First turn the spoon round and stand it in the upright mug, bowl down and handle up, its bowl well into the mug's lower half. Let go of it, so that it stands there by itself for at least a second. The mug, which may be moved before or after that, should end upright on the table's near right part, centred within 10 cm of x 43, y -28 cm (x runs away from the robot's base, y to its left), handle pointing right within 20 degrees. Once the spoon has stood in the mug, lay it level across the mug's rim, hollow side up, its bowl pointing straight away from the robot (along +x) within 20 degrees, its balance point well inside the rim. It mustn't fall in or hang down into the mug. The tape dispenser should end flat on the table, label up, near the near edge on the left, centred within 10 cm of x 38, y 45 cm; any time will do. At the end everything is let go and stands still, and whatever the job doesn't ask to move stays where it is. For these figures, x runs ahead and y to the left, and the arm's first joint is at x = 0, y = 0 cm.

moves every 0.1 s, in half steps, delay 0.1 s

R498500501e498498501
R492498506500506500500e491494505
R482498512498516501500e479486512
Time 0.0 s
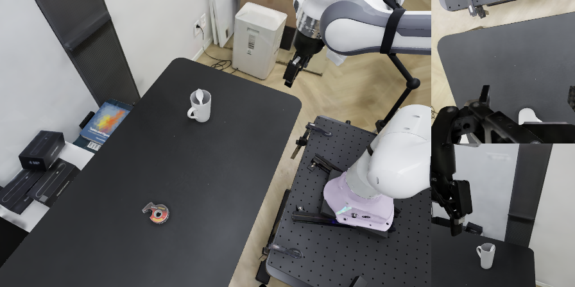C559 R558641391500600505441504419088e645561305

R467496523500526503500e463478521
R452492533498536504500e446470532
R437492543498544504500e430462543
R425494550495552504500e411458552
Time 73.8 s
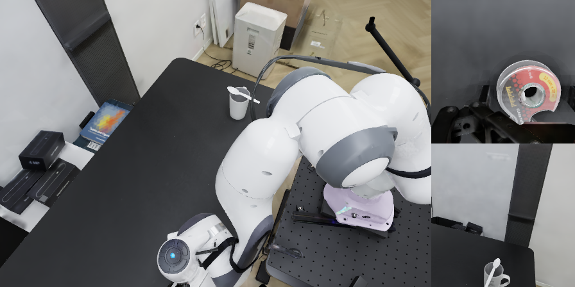C559 R478736269500600499444499417088e544586312

R505390547
R509376579
R520404573
R527438553
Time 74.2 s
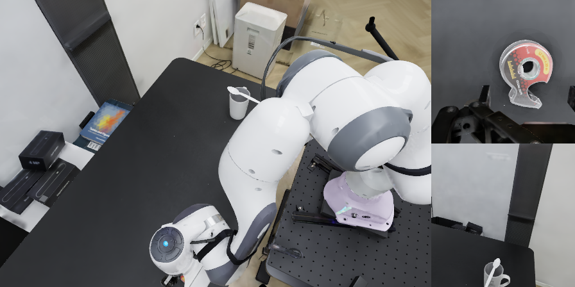C559 R474724274499600498444498417088e548579316

R531470524
R531488506
R526492500
R520492502
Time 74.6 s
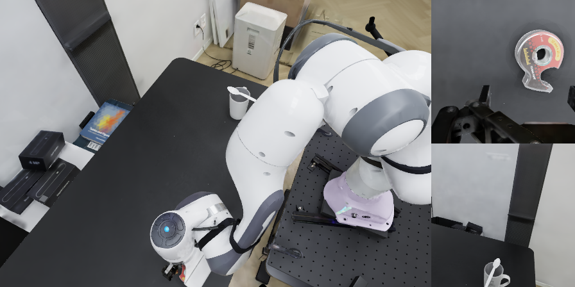C559 R476720279499600499445498417088e552575319

R514488504
R508488504
R505490503
R501496502
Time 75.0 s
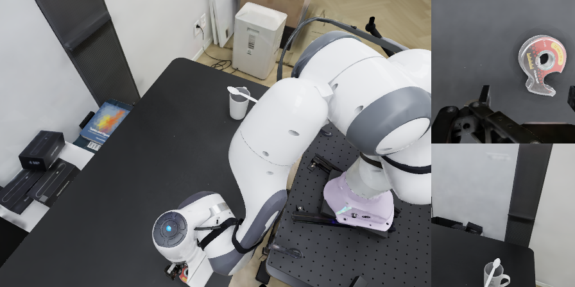C559 R478719279500600499444499417088e553574319

hold
hold
R497504500
R497504500
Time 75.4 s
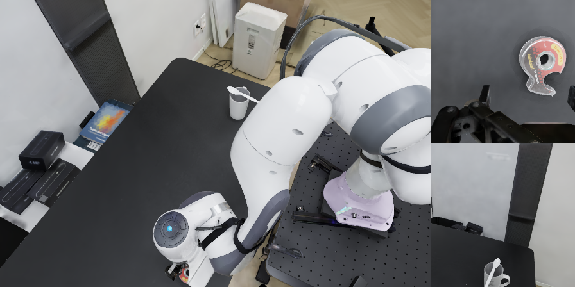C559 R478718279500600499444499417088e554573319

R496504501
R496504501
R497504500
R497504500
R496502498
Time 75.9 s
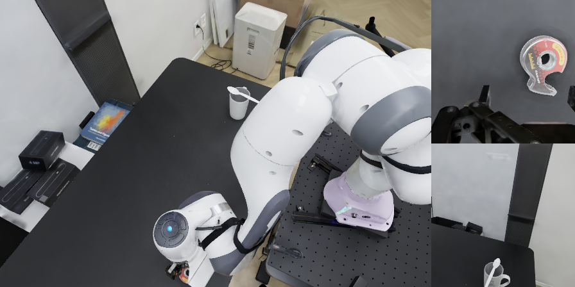C559 R478718279500600499444500417088e554573318

R498502497
R498502497
R498502497
R496502498
R496502498
R496502498
R496502498
R496502498
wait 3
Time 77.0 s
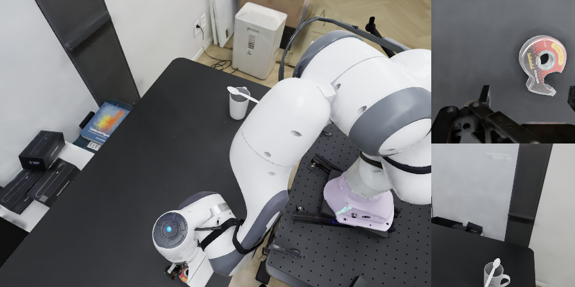C559 R478719279500600499444499417088e553573318

done
